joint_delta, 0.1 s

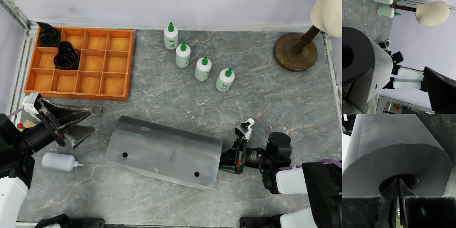R joints 3 102 12 54 -71 70, 202 -127 77, 21 96 -18, -28 -12 -95, 0. L joints 18 69 34 1 64 -64, 296 228 208, 63 -74 -23, 22 -11 97, 81. Camera 116 2 866, 29 0 -96, -1 -100 0

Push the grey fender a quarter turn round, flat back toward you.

R512452530420490499500 L500500500500500500501
